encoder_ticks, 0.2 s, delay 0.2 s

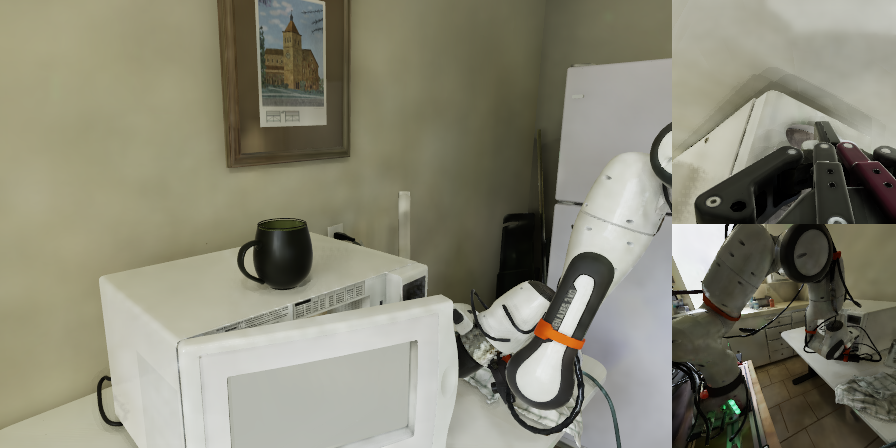R joints -24 46 15 -121 -21 206 -28, 687 -20 45, 65 15 -75, -45 87 -21, 0. Camera 232 736 595, 65 -73 -22, -74 -67 -1
1779,2567,2222,666,1811,4391,1730,0

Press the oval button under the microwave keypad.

1766,2519,2212,571,1804,4444,1726,40
